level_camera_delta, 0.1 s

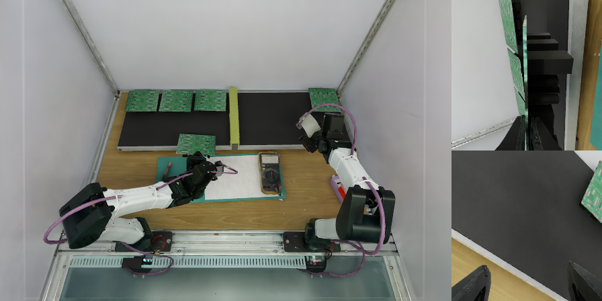R 331 796 547, -3 69 72, 76 -45 46, 55. L -104 795 449, -2 38 93, -9 92 -38, 2. Camera 950, 0 86 51, 100 0 0

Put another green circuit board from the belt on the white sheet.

R471504456489513516494 L528489483505491504498
